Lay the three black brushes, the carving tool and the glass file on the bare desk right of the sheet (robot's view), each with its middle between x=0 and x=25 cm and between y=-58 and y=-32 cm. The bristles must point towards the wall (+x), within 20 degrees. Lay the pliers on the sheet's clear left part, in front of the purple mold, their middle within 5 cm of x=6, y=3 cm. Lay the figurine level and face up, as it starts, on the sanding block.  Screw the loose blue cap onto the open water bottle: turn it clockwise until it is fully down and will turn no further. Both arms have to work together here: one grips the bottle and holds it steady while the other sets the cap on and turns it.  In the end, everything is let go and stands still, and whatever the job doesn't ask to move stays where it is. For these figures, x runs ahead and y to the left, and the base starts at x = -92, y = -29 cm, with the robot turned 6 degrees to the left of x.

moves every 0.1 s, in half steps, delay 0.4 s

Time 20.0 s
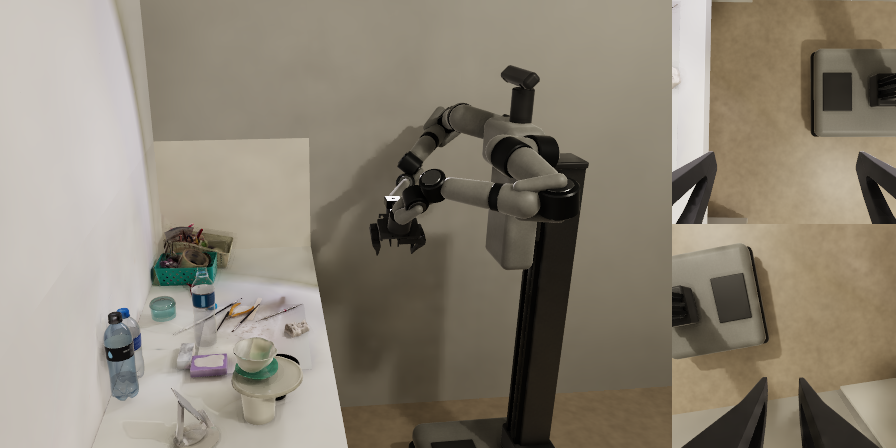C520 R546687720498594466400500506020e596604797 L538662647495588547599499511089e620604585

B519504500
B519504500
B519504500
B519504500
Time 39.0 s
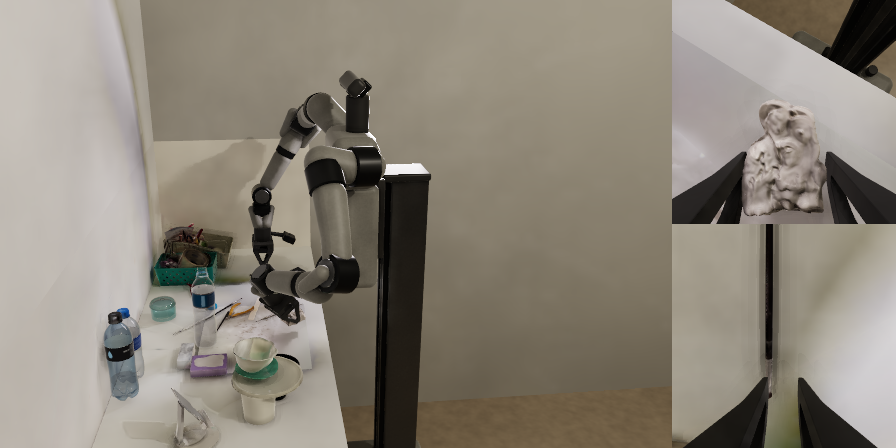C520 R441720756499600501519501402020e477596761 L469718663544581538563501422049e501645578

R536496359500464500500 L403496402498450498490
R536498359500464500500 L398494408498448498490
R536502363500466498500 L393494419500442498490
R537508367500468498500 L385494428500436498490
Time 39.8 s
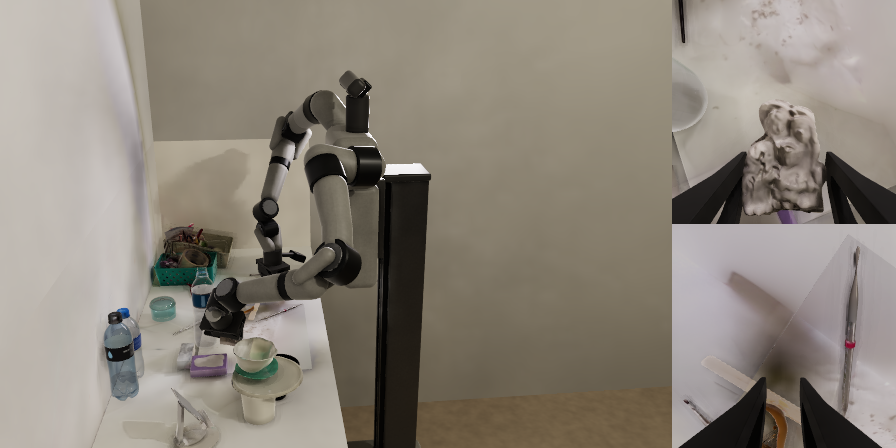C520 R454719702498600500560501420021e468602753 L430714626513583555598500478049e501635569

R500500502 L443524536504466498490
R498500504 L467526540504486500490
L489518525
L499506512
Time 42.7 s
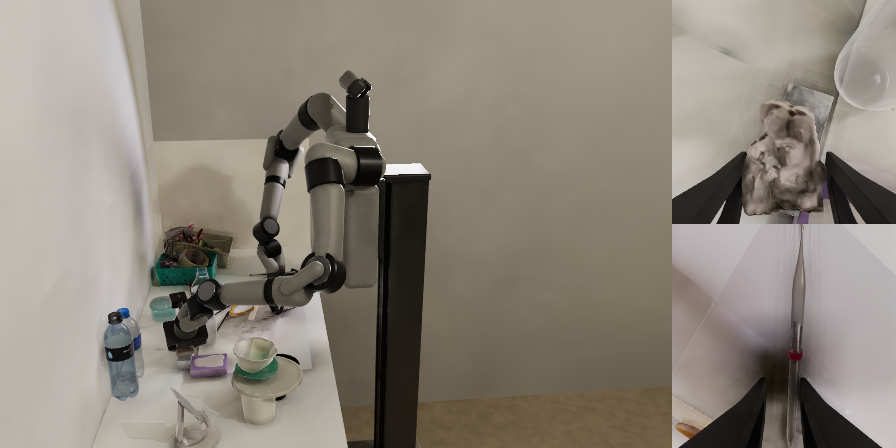C520 R456730692499600502567502426021e462613746 L401719625478582553592500540049e494646580

hold
R502500498498500500479
R500500498498500500479
R502500498500500500490
R502500498500500500495
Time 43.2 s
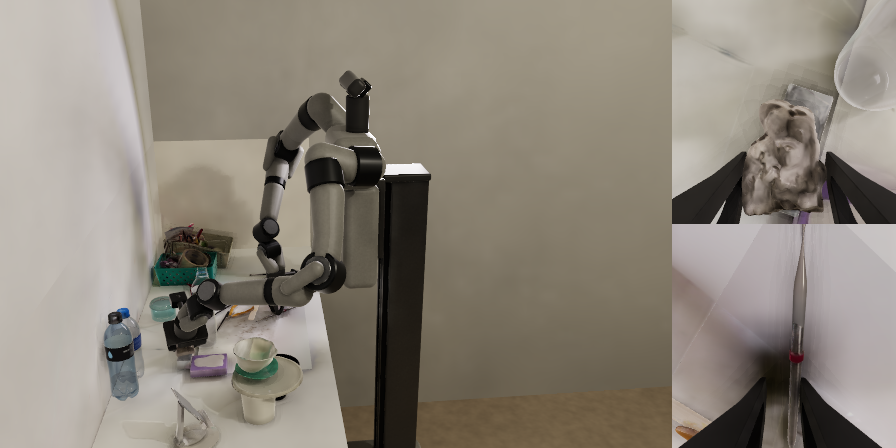C520 R456730692499600501567502426021e462614746 L401719625478582553592500539049e494646580

R502500496498500498495
R502500496498500498495
hold
hold
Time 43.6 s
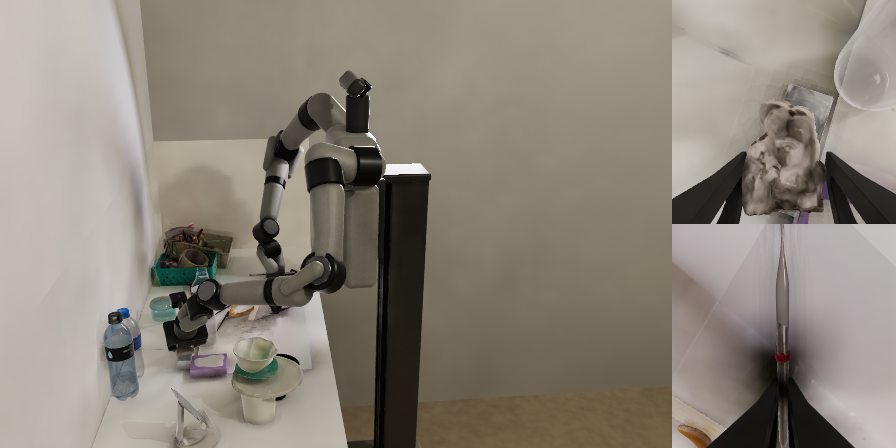C520 R456730692499600502567502426006e463613746 L401719625478582553592500539049e494646580

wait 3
R502470502500502500495 L502500502
R502440504 L503504506
R490432547498514500495 L503506508
R483448595500526500495 L504510504
R484476635500538498495 L500512500
R485490641500540498495 L500512498
R483498641498538498495 L500508498
R481500641498538498495
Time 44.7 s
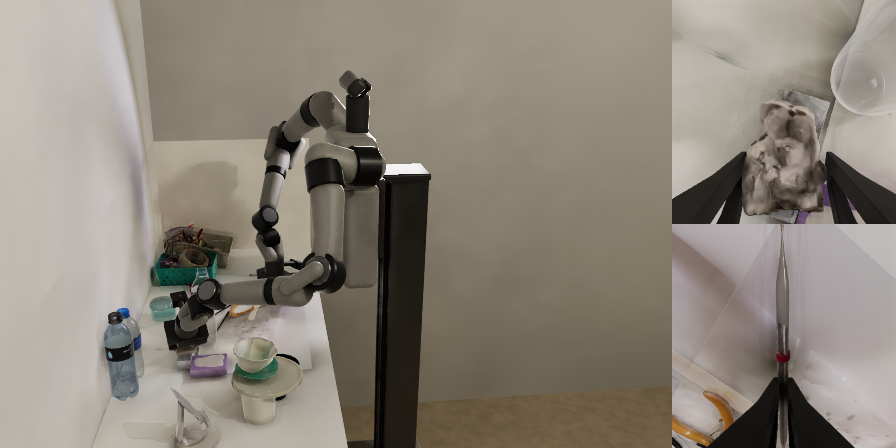C520 R455721696499600500563501423006e465606750 L401719626478582553592499539049e494646581

R477500640500538500495 L500504498498502502514
R484502633500538500495 L500504498498502502511
R491514612498534500495 L500502498500502502510
R490526598498530500495
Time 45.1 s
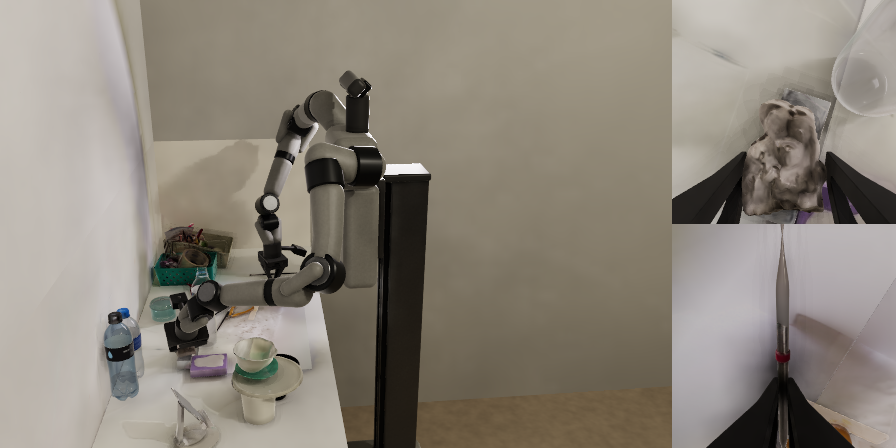C520 R451719724500600500541500409006e474596759 L401721626478582553592498540049e493646581

R500542554498518498495
R504552515498508498495
R506540485
R502522480
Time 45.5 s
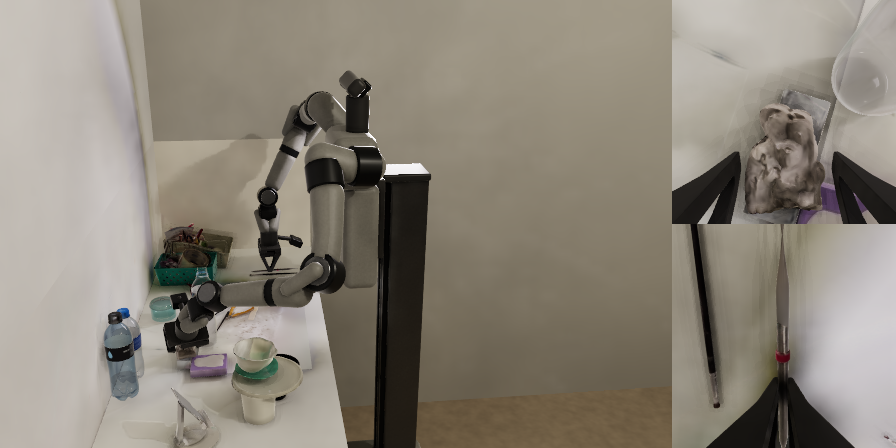C520 R446721750499600501518501402006e478594761 L401721626478582553592499539058e493646581

R499506492496500502514
R494500501498502502514
R496498498498500502512
R498496498
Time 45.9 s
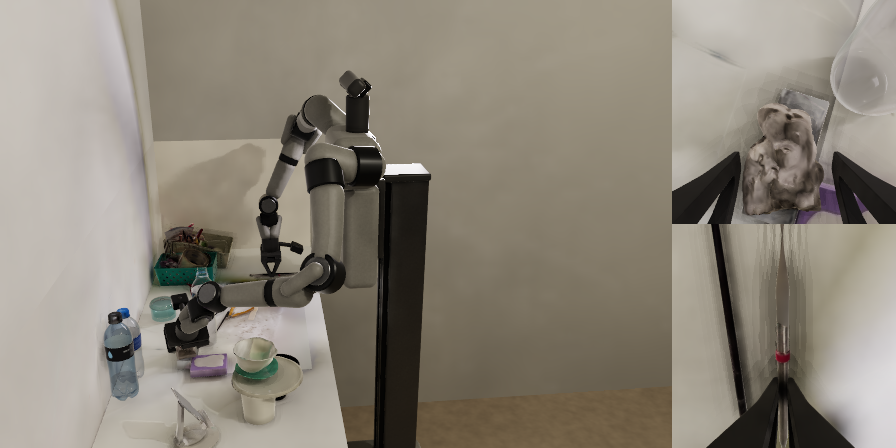C520 R447729755501600501512501401006e477600761 L401721626478582553592499539058e493647581

R500496496
R500498496
hold
hold
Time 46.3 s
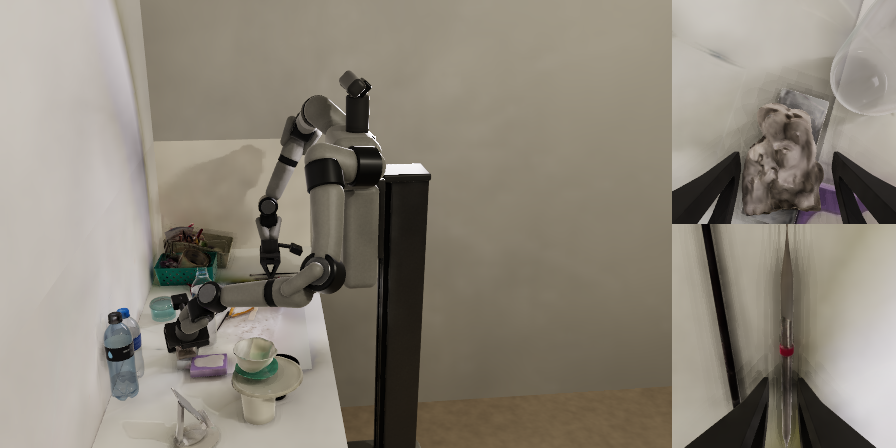C520 R446730755500600501512501401018e476601760 L401721626478582554592499539058e493647581

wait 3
L506470487
L511440473
L553424476492510499500
L594426487484522496500
L633456520481534492500
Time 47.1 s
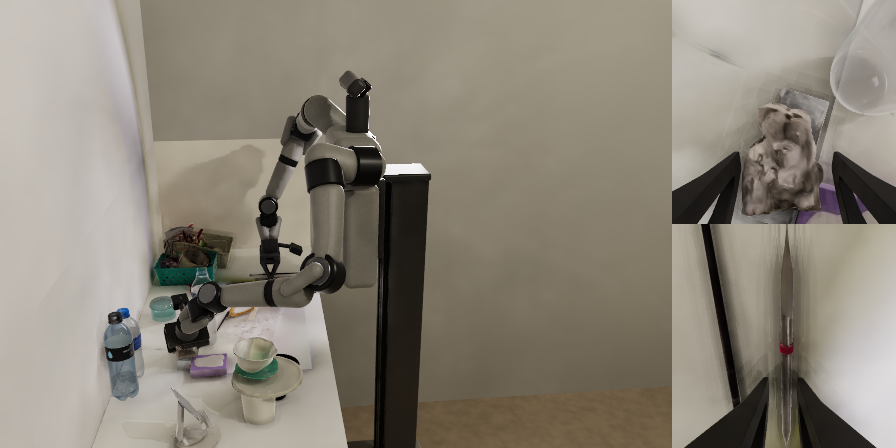C520 R446729755500600500512500401018e476601760 L402721626478582554592499538058e494646580

L649490534479538487500
L643506551475544491466
L630502562472550495466
L588506593472560501479
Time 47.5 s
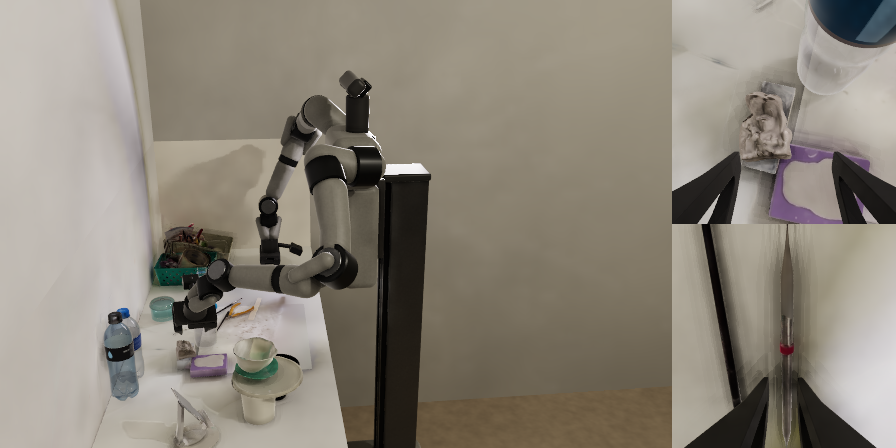C520 R446729755500600500512500401018e476601760 L412706624481585550596505528058e500637570

L549510613469568506500
L499516631473566511500e398540578
L470516637478566514500e386536597
L440516634480564516500
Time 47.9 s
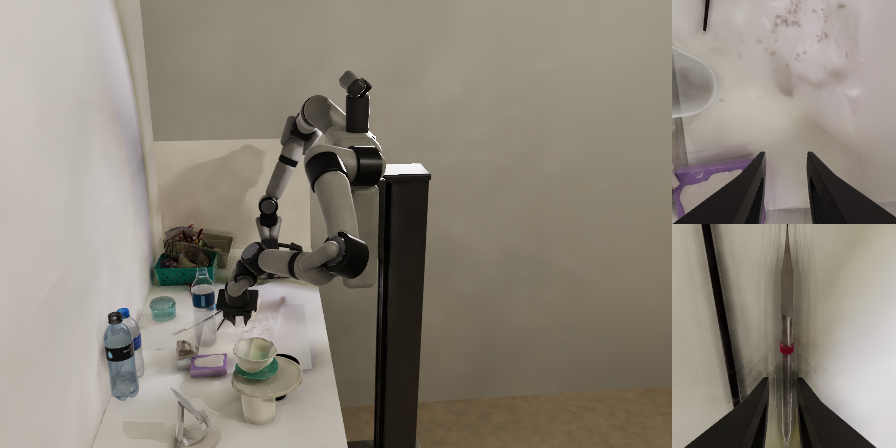C520 R446729755500600500512500401018e476601760 L440707636500593537600502494024e503630567

L437516638482562514500
L450526635482560512500
L455528628482558512500
L471530589489540507500
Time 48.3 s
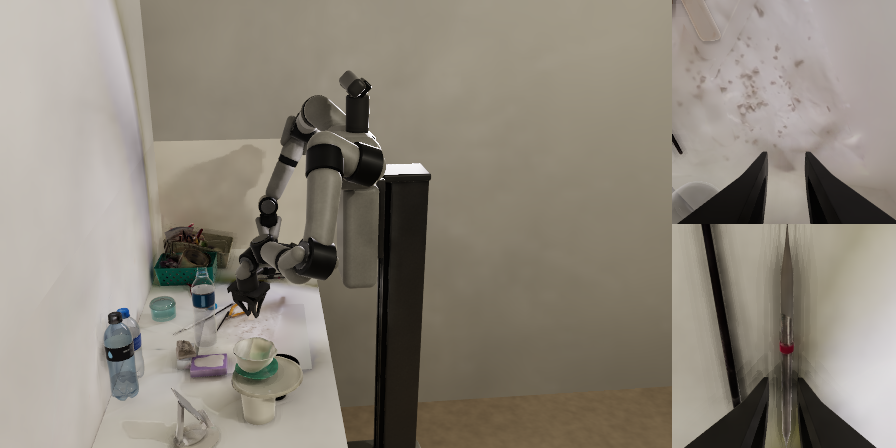C520 R446729755500600500512500401018e476601760 L441714660506599516586503449024e487637581

L483532554494522503500
L495522522498508502500
L503508508
L503496506
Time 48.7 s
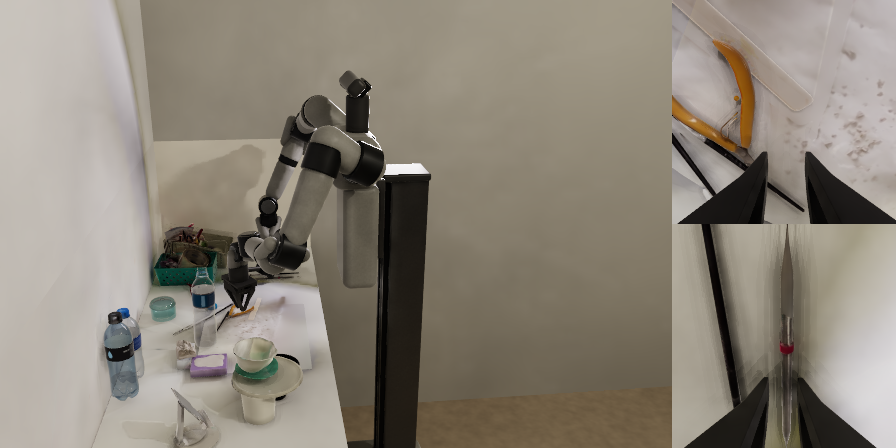C520 R446729755500600500512500401018e476601760 L431721683502600502560500420024e472641604

L502496504
hold
hold
hold
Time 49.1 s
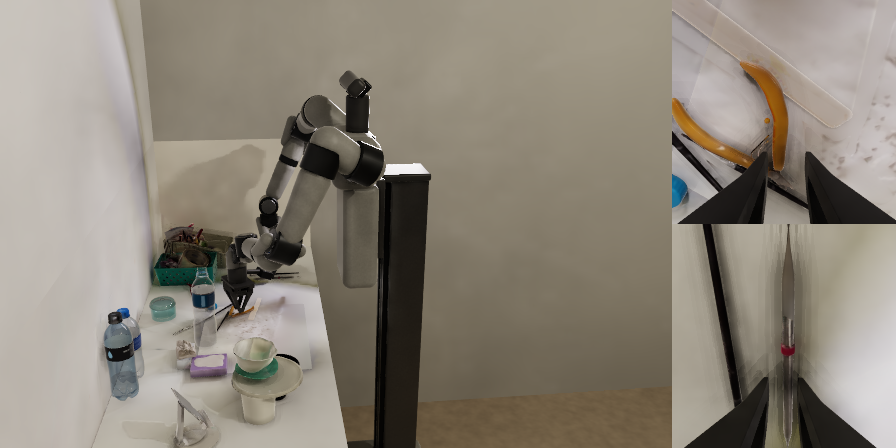C520 R446729755500600500511500401018e476601761 L429725687501600499554499416024e469642612

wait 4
L502504502
L501510506500502498500
L501514508
L501514506
L500512504500502500500
L498512504
L498510502
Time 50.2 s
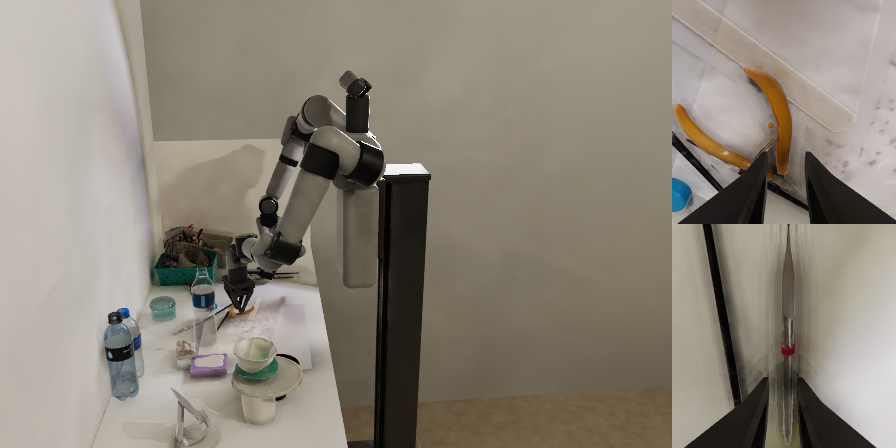C520 R446729755500600500511500401018e476601761 L429726688501600499553499415024e469642613

L498506502
L498506500
L496508500
L496508500
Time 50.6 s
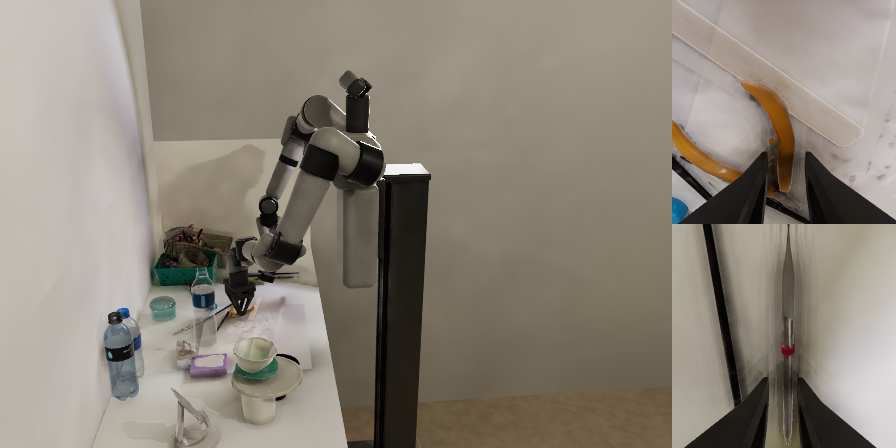C520 R446729755500600500511500401018e476601761 L430729689501600499552499415024e469643614

L500500500
L500500500
hold
hold
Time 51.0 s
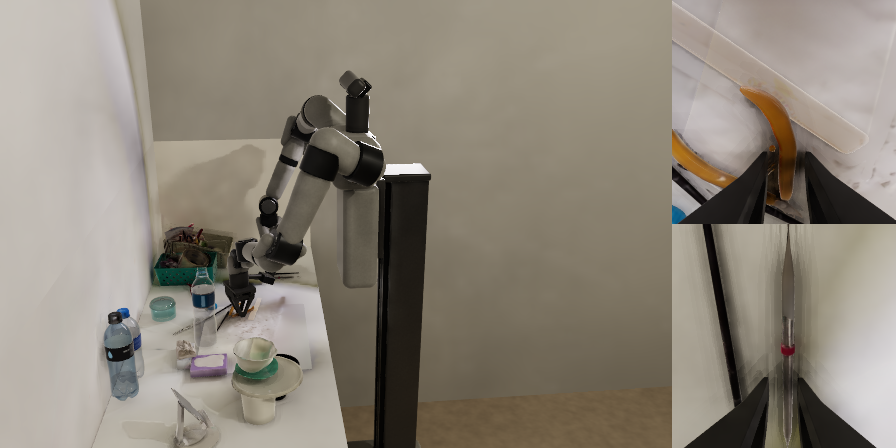C520 R446729755500600500511500401018e476601761 L430730689501600499552499415023e470643615

L500500498500500500476
L500500498500500500476
L498500498500500500489
L498500498500500500491
L498500500500500500492
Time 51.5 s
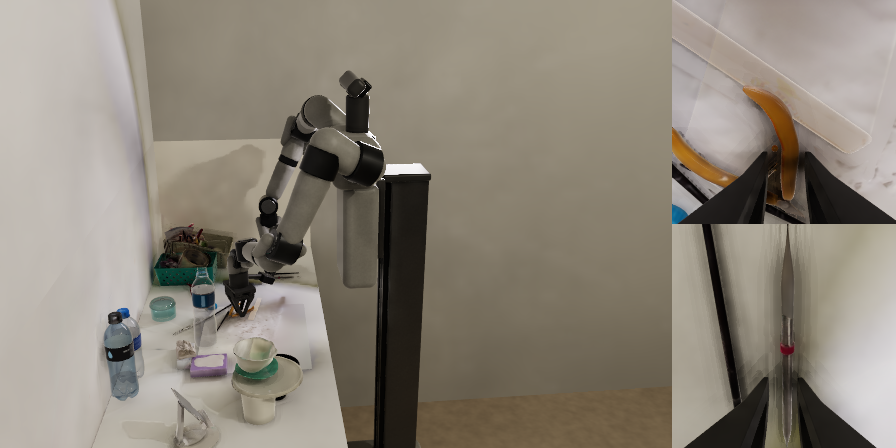C520 R446729755500600500512500401018e476601761 L429730690501600500552499415017e470643615

L500498500500500500492
hold
hold
hold
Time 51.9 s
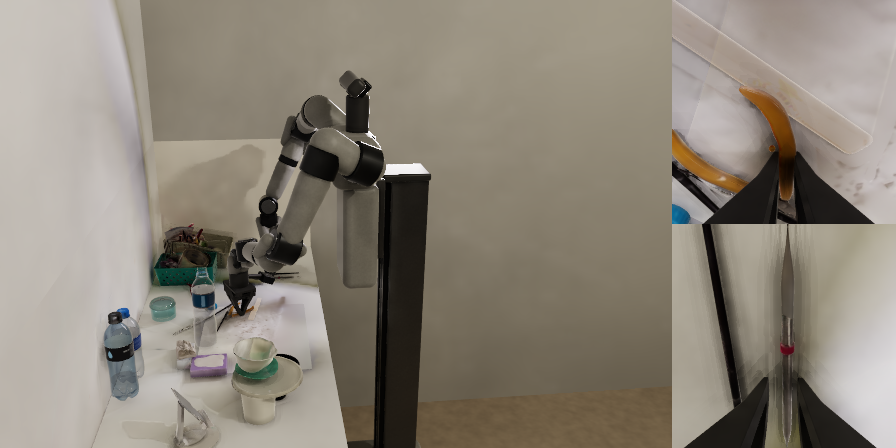C520 R446729755500600500512500401018e477600761 L429730690501600500552499415009e470643614

hold
R497468494500506500500 L503468494
R495440487500510498500 L503438490
R475438455502540500500 L520436450
R456456426504568502500 L541454410
R454480398500578500500 L564488368494498497492
R454492392500578500500 L565506352492496497492
R456498396500578500500 L565506356496496498492
R466502389498578498500 L564500364
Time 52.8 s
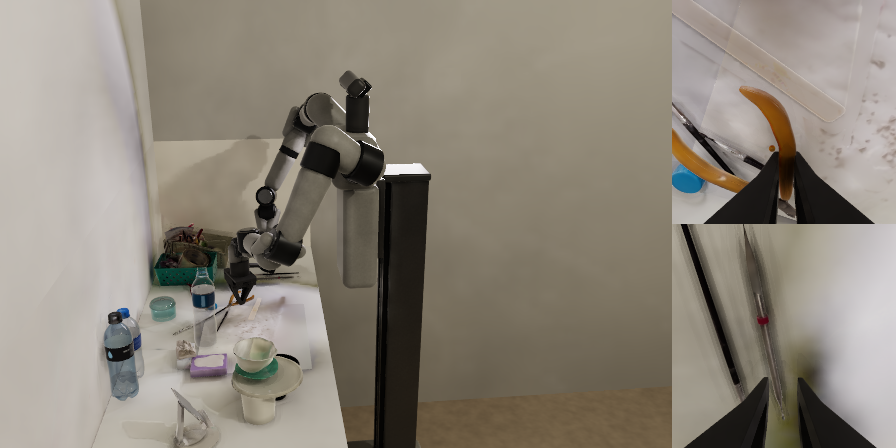C520 R444721749500600501491501400018e479595762 L432719687499600503551503414009e471640606

R466502391498578496500 L564500366
R465502387498578498500 L566502369
R463502385498578498500 L558514384
R469504384496578496500 L546524397
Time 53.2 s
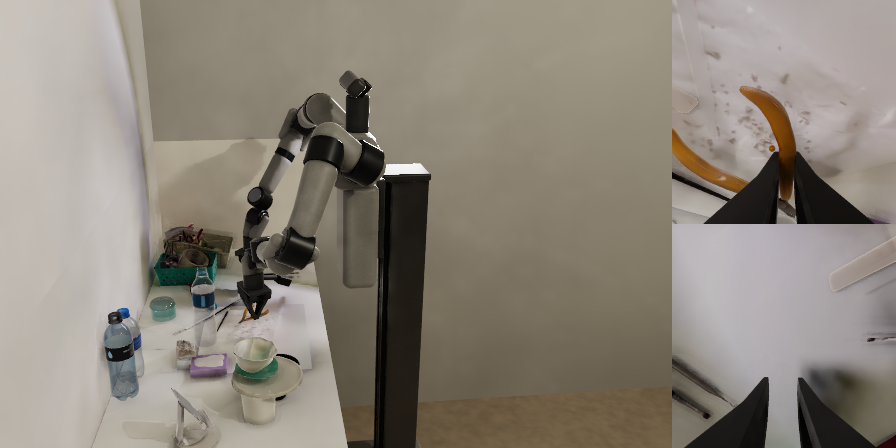C520 R433719729498600501438500422018e476598760 L445719660501600500551500414009e479631584

R471508386494574497500 L527538439
R473514388496570498500 L515548474
R488530416496548496500 L508534499
R498542445496526496500 L501516510
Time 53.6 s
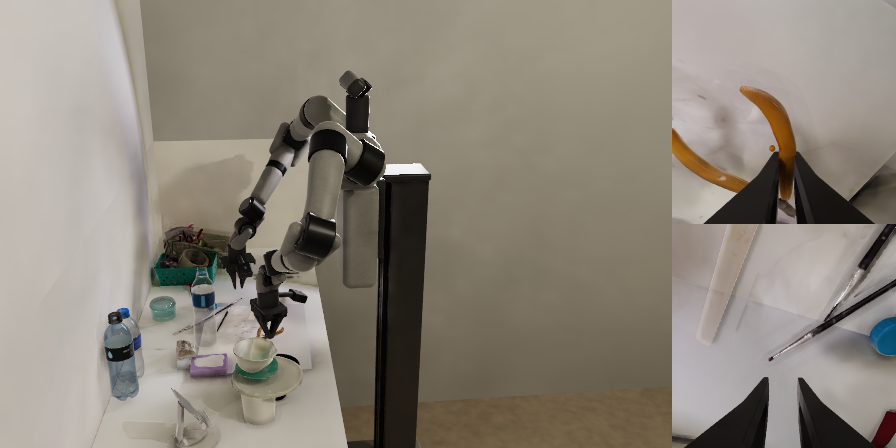C520 R424719709498600503405499469018e469609755 L457721636501600500552499415009e490620570

R504530482498512498500 L493502509502502502514
R506514497 L491498507500502502514
L497498506500500502512
L498498504
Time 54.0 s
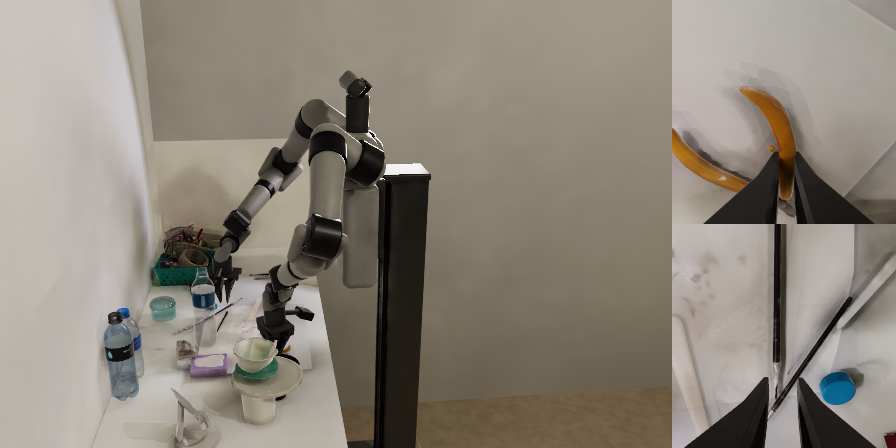C520 R417721690499600500400499509018e463625744 L462729629502600498553497415009e493620568

hold
hold
hold
hold
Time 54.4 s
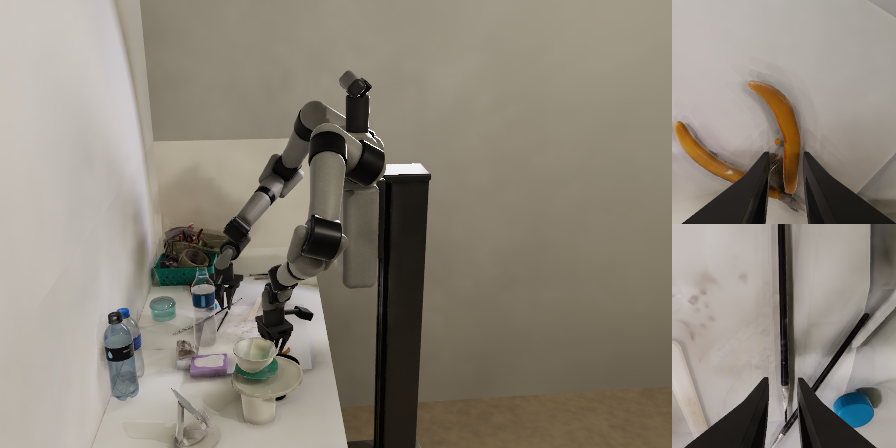C520 R418725689500600500401500513018e463629742 L460729630501600499552498415021e493621569

hold
hold
hold
R500502504
R499508508500496500500
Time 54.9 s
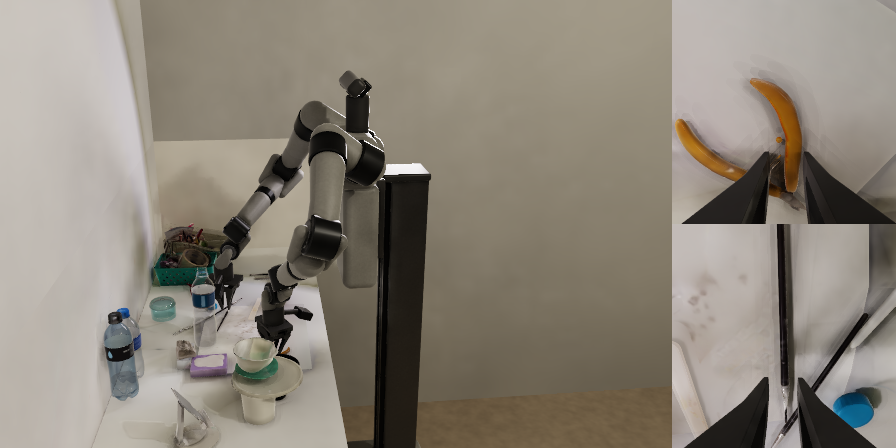C520 R418725689500600500401500513018e463629742 L460729630501600499552499415021e493621569

R499510510
R498510514502496498500
R499512512
R501514506502496500500
R504514502
R504512498
R506512497
